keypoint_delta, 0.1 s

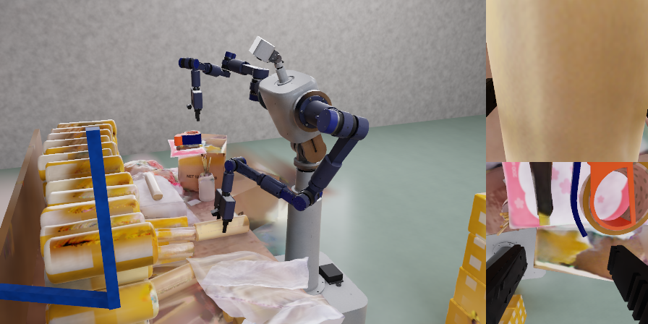R -244 561 2235, 0 100 0, -20 0 98, 50. L -98 925 1705, -15 99 -6, -35 1 94, 82. Base. Head -11 60. Camera 975, 0 34 94, 100 0 0

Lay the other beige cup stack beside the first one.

R500500500501500495499500504 L505471502 B500500500
